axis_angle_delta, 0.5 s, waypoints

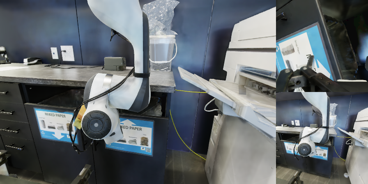R 586 14 -137, 88 30 -37, 46 -31 83, 89. Camera 35 -243 161, 93 22 -30, 23 -97 0

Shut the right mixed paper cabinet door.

done
